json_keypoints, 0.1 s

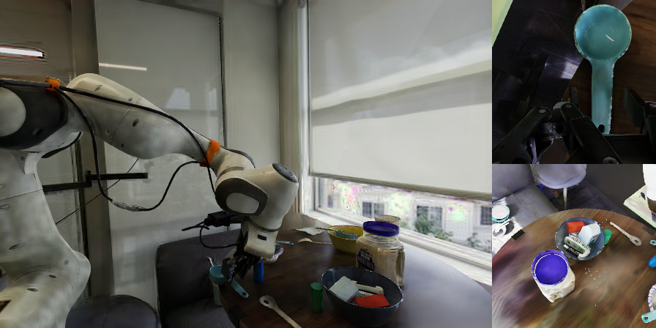R 405 38 43, -18 45 -87, 94 35 -1, 49. Camera 156 -548 397, 44 90 -6, 90 -44 -2
{"arm": {"points": [426.4, -16.4, 148.2, 372.7, 26.2, 43.8, 437.4, 50.2, 43.1]}}

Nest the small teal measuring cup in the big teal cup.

{"arm": {"points": [426.9, -7.6, 135.3, 373.4, 36.9, 31.5, 438.6, 60.9, 31.4]}}
